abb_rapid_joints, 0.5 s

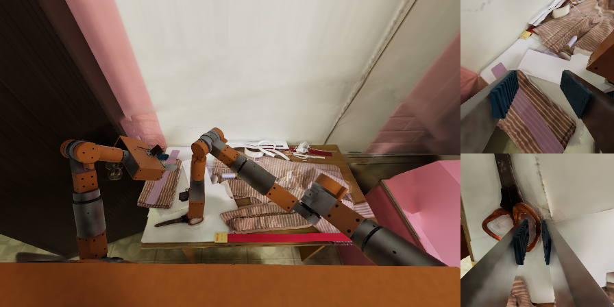R joints 151 -113 -142 -49 47 100 -38, 362 124 26, -12 16 -98, 99 11 -10, 16. L joints -104 -100 97 -127 -20 108 31, 487 221 128, 43 -52 -74, -77 -64 0, 52. Torso joints 131. Base. Camera 60 -1 699, 64 0 -77, 1 -100 0
T_ROB_R: MoveAbsJ [151.4,-112.6,-142.1,-49.5,47.4,99.5,-38.1], vmax, fine, tool0;
T_ROB_R: g_MoveTo 16.2;
T_ROB_L: MoveAbsJ [-103.5,-100.1,97.2,-126.5,-20.4,107.5,31.0], vmax, fine, tool0;
T_ROB_L: g_MoveTo 51.9;
Set_torso [131.0];
Set_base [0.0,0.0,0.0];

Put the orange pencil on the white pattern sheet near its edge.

T_ROB_R: MoveAbsJ [153.0,-112.7,-140.7,-51.6,48.2,102.5,-36.7], vmax, fine, tool0;
T_ROB_R: g_MoveTo 47.7;
T_ROB_L: g_MoveTo 52.1;
